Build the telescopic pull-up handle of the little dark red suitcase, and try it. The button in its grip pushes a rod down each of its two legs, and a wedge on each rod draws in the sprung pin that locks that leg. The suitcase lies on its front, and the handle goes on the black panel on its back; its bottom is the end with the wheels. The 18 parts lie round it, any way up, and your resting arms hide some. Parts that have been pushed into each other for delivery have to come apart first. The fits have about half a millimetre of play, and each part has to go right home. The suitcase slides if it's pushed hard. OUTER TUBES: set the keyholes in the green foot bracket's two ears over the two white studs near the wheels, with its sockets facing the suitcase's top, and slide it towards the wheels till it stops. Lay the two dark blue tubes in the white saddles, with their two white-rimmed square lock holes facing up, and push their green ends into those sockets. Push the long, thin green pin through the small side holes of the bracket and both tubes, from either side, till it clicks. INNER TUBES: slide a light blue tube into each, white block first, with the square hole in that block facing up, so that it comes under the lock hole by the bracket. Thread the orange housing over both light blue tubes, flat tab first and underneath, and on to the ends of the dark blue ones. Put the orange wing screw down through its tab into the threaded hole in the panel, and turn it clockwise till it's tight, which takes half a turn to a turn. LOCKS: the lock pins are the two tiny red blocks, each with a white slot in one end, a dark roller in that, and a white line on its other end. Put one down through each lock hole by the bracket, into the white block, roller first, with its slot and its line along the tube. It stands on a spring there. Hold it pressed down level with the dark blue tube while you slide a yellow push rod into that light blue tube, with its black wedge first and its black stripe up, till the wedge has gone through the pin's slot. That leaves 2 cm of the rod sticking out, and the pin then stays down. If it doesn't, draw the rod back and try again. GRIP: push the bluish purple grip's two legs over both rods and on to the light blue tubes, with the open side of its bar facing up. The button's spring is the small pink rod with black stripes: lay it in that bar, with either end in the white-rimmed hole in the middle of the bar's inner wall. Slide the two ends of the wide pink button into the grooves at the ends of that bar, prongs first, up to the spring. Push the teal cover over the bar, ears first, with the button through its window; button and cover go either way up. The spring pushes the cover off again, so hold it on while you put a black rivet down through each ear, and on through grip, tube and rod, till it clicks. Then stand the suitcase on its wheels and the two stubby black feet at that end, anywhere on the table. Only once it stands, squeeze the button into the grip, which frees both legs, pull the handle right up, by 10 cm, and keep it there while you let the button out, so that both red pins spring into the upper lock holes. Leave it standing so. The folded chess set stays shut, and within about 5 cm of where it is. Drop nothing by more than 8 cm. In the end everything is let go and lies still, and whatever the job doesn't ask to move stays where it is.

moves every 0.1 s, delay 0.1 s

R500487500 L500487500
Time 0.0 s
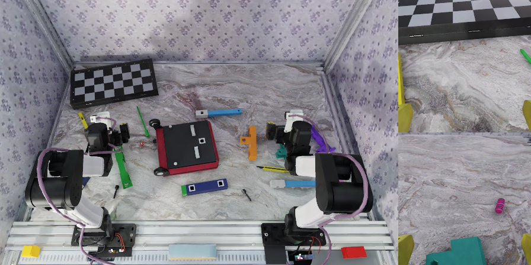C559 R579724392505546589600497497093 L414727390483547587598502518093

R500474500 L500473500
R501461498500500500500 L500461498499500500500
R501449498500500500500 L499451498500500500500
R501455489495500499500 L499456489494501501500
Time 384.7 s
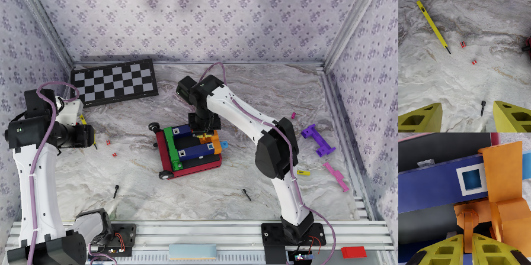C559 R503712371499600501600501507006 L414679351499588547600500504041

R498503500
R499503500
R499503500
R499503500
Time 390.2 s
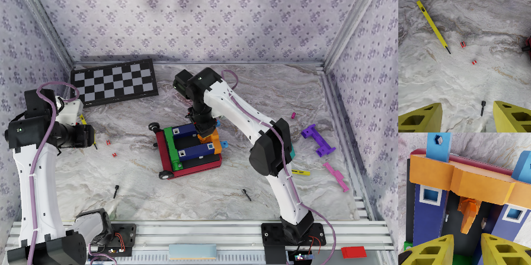C559 R502707372500600500560500420023 L414679351499588547600500504041

R504494500500428500500
R504494500500424500500
R504494500500422500500
R504494500500421500500
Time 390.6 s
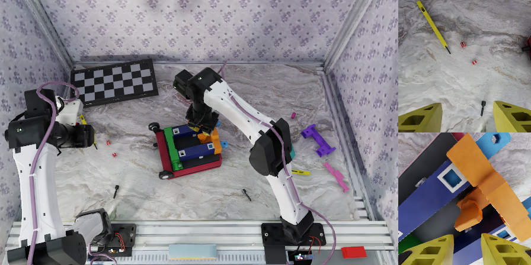C559 R502707372500600500595500468023 L414679351499588547600500504041

R503494500500421500500
R503494501500420501500
R503494501500420501500
R502494501500420501500
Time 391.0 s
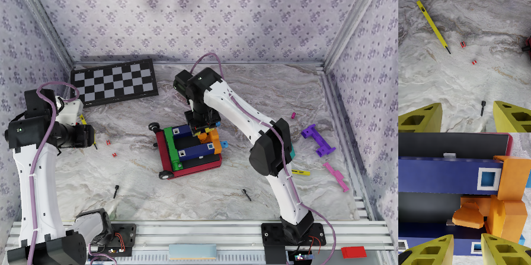C559 R502707372500600500591500540023 L414679351499588547600500504041

R502494501500423501500
R502494501500426501500
R501494501500432501500
R501494501500438501500
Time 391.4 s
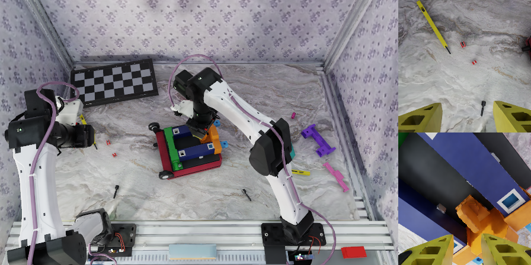C559 R502707372500600499535501594023 L414679351499588547600500504041

R501494501500446501500
R501494502500453501500
R501494502500462502500
R501494501500469502500
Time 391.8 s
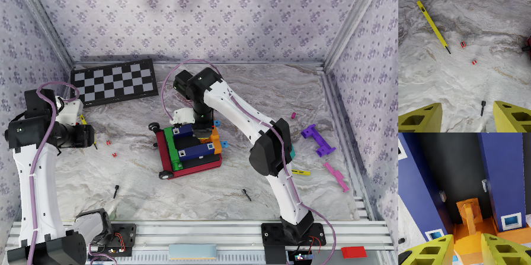C559 R502707372501600499494501600023 L414679351499588547600500504041

R501497502500479502500
R501500502500487501500
R501503502500492501500
R500505502501495501500
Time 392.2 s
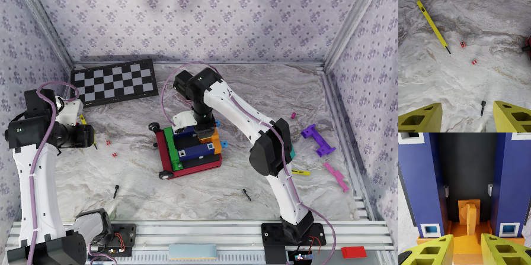C559 R503707371501600498475502597023 L414679351499588547600500504041

R499502503501497502500
R498497504502498503500
R497493505503498504500
R498493504502498504500
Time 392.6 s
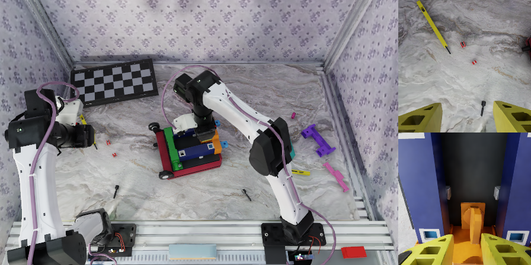C559 R503710371503600497473504596023 L414679351499588547600500504041

R498492504502498503500
R498491504502498503500
R499491504502498503500
R499491504502499503500
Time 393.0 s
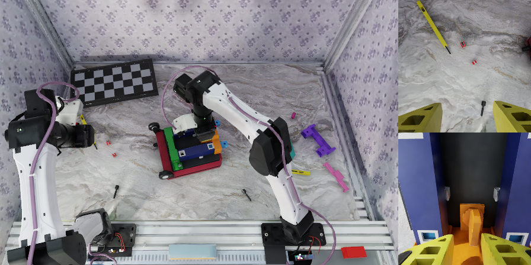C559 R503711371503600497472504596023 L414679351499588547600500504041

R499491504502500503500
R498492503502500503500
R498493501
R498495500
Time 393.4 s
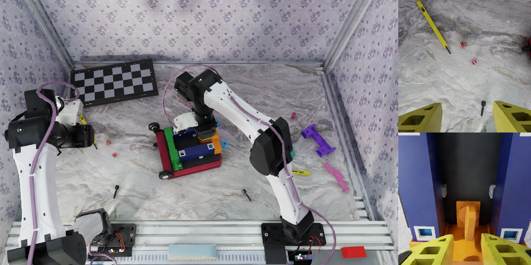C559 R503709372501600498471502596023 L414679351499588547600500504041

R499498499
hold
R499501499
R499502498
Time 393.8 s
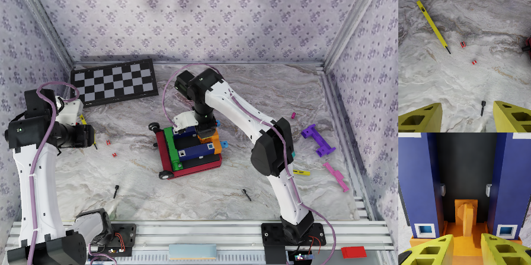C559 R502708373499600500471500596023 L414679351499588547600500504041

R499502498
R500502498
R500502498
R500502498
R500502498
R501502498
R501501499500497499505
R501501499500494499505
R500500500500491499500
R500499500500489499500
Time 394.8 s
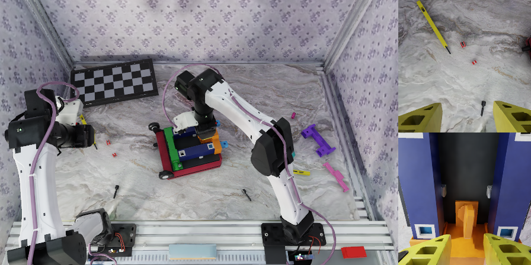C559 R503708372500600499469501595027 L414679351499588547600500504041

R500499500500488499500
R500499500500488499500
R501498500500488499500
R501498501500488499500
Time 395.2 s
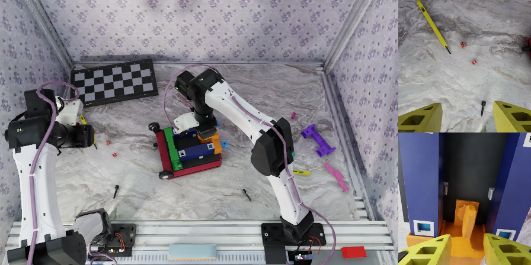C559 R503708372500600499460501591027 L414679351499588547600500504041

R501498501500488499500
R500498500500488499500
R500497500500488499500
R501497500500487499500
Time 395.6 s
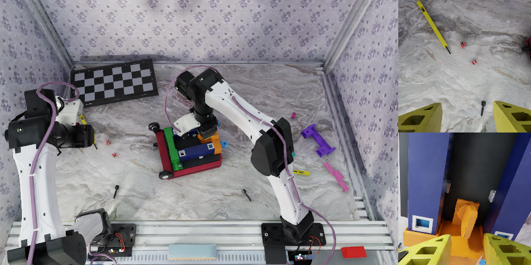C559 R503708372500600499450500587027 L414679351499588547600500504041

R501497500500487499500
R501498500500487499500
R501497500500488499500
R501497500500488499500
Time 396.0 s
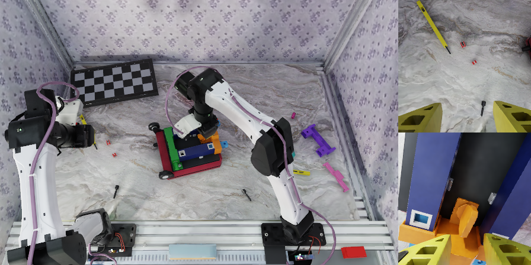C559 R502708373499600500439500580027 L414679351499588547600500504041

R501497500500488499500
R501497500500488499500
R501497500500488499500
R501496500500488499500
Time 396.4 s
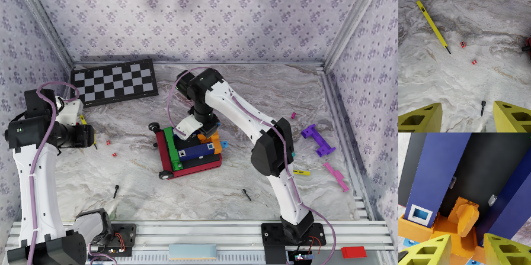C559 R502708373499600500431500573027 L414679351499588547600500504041

R501496500500487499500
R502497499500487499500
R502498499500488498500
R503498499499488498500
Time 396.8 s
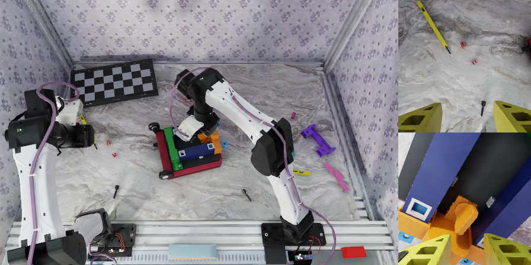C559 R502707373499600500425499566027 L414679351499588547600500504041

R503497499500488498500
R503497499500488498500
R503499499499490498500
R503500498499492498500
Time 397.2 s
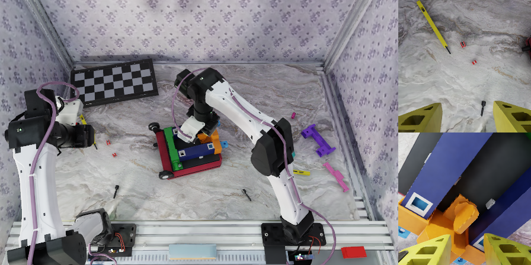C559 R502707373499600500417499556027 L414679351499588547600500504041

R503502499499494498500
R503504499499496498500
R503504499499498498500
R503504498
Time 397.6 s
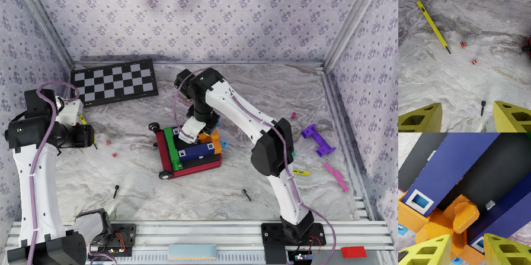C559 R502707373499600500415499553027 L414679351499588547600500504041

R503503499
R502503499
R502502500
R502502500
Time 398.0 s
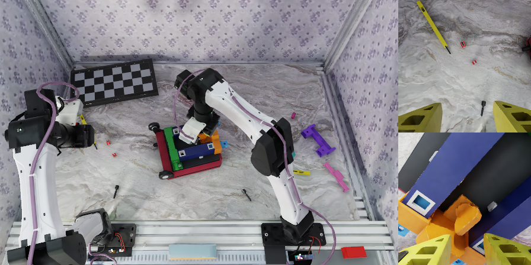C559 R502708373499600500415499553027 L414679351499588547600500504041

R502502500
R502502500
R502502500
R502502500
R502502500
R502502500
R502501500
hold
R501501499500503499500
R500501498500506499500
R500500498500509499500
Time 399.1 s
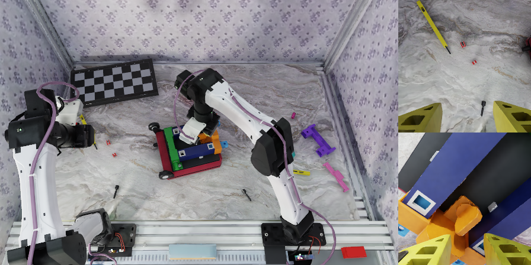C559 R502708373500600499415500553027 L414679351499588547600500504041

R499499499500511500500
R499499499500513500500
R498498499500513500500
R498498498500514500500
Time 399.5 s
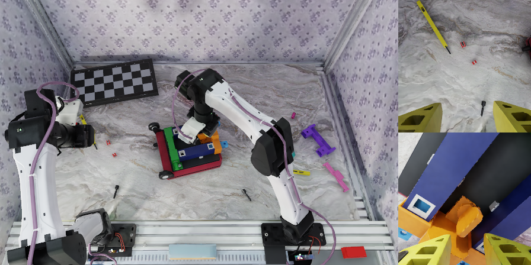C559 R502708373500600499420500560027 L414679351499588547600500504041

R498498499500514500500
R499498499500514500500
R499497499500514500500
R498497499500514499500
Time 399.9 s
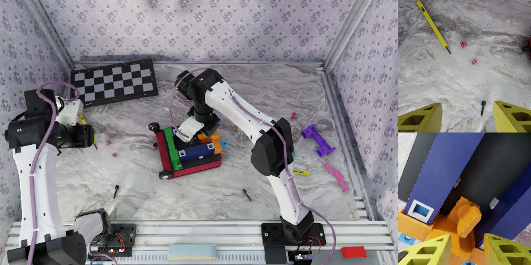C559 R502708373500600499427500569027 L414679351499588547600500504041

R498497499500514499500
R498497499500514500500
R498498499500514500500
R498498499500514500500
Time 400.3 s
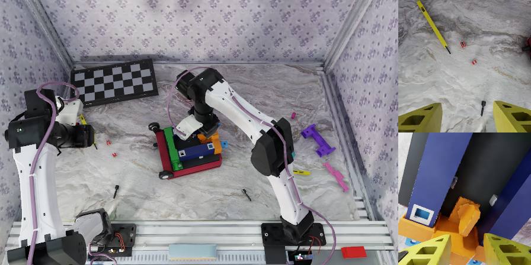C559 R503708372500600499436500577027 L414679351499588547600500504041

R497498499500514499500
R497498499500514499500
R497497499500514499500
R496498499500514500500
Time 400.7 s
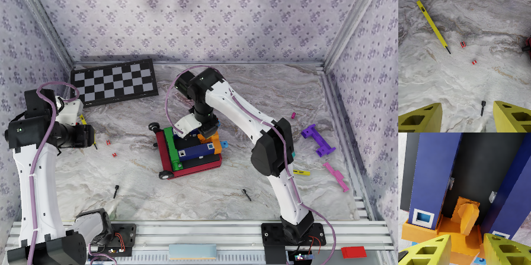C559 R503707372499600499444500583027 L414679351499588547600500504041

R496499499500514500500
R496500499500513499500
R496500499500513499500
R496499499500513499500
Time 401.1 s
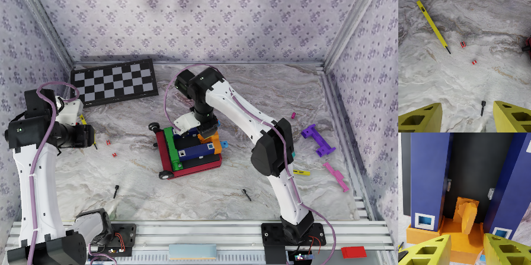C559 R503707372499600500455500589027 L414679351499588547600500504041

R495500498500514500500
R495500498500514499500
R495500498500513499500
R494500498500513499500
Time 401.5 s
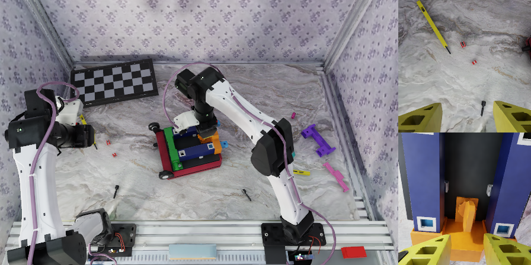C559 R503706372500600500466500594027 L414679351499588547600500504041

R494500499500513500500
R494502499500511500500
R494504499499509499500
R494507499500506499500
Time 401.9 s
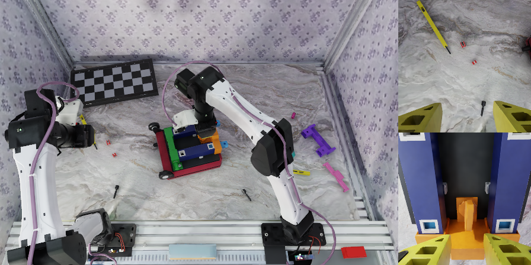C559 R503706372499600500474500597027 L414679351499588547600500504041

R494509499500504499500
R494509499499503499500
R494509499
R494507500
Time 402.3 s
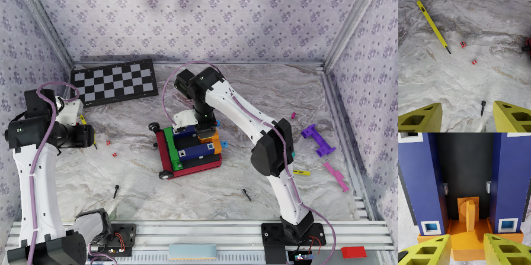C559 R503706372500600499477501597027 L414679351499588547600500504041

R494507500
R494507500
R494507500
R494507500
R495507501
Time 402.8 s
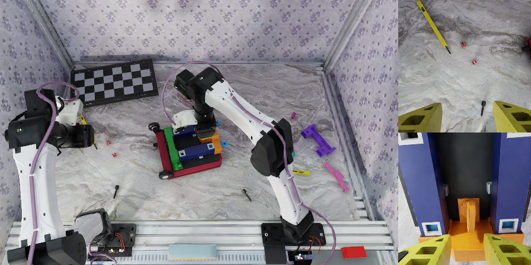C559 R502706371500600499478501598027 L414679351499588547600500504041

R496507502
R498505503
R499502502
hold
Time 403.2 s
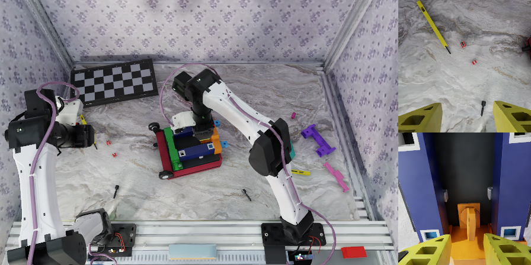C559 R502708371501600499479502598027 L414679351499588547600500504041

R499498501
R500498501
R500498501
R500498501
R500498501
R500498501
R500498501
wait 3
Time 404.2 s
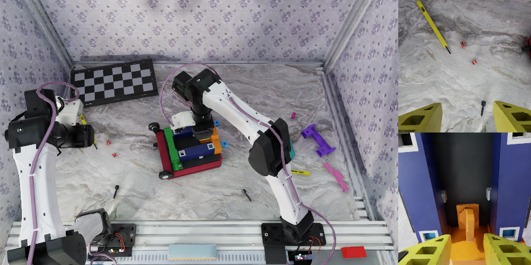C559 R501708372500600499479501598027 L414679351499588547600500504041

hold
R501502502
R502504504
R502506505
R502508504
R503510504
R504512504500500500500
R505512503
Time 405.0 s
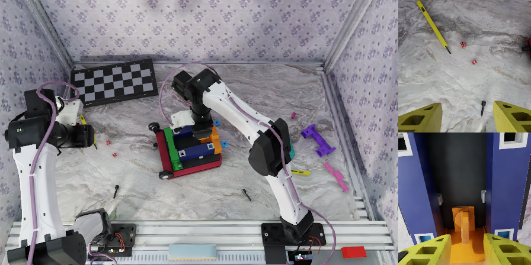C559 R500709373499600500479499598027 L414679351499588547600500504041

R505509502
R504503502
R504502501
R505502500
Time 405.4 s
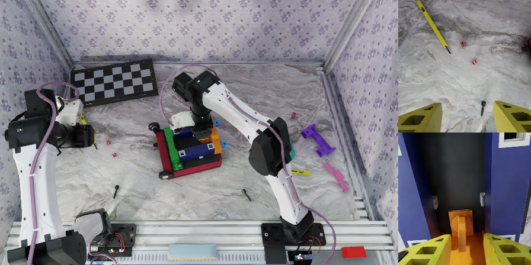C559 R500711374499600501479499598027 L414679351499588547600500504041

R505502499
R505502499
R503499500
R501497500
